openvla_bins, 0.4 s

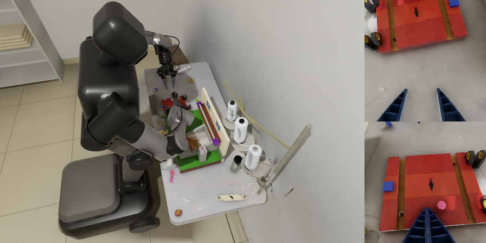R -48 -72 1373, -16 -16 97, 97 -19 13, 0. L -83 -238 1478, 16 94 29, -99 16 1, 38. Camera 1085, 0 -59 -80

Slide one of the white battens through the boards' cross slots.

128 128 128 128 128 128 0 129 73 160 191 184 171 92
